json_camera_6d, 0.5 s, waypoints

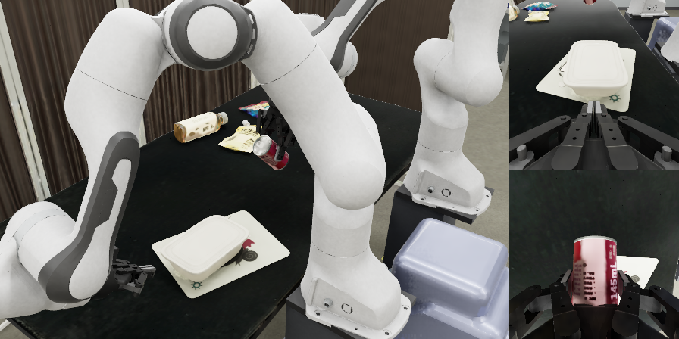R 40 -46 1254, -25 93 26, 63 36 -68, 51. L -216 203 1006, 56 8 83, 77 33 -55, 2. Camera 781, 0 -85 -53
{"right": {"position": [0.040, -0.046, 1.254], "rotation": [0.731, 0.009, 0.682, 0.634, 0.360, -0.684], "gripper": 0.051}, "left": {"position": [-0.216, 0.203, 1.006], "rotation": [0.317, -0.940, -0.125, 0.767, 0.332, -0.550], "gripper": 0.002}}

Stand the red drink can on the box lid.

{"right": {"position": [-0.085, 0.063, 1.117], "rotation": [0.270, 0.473, 0.839, 0.872, 0.250, -0.421], "gripper": 0.011}, "left": {"position": [-0.216, 0.203, 1.006], "rotation": [0.318, -0.940, -0.125, 0.766, 0.332, -0.550], "gripper": 0.000}}
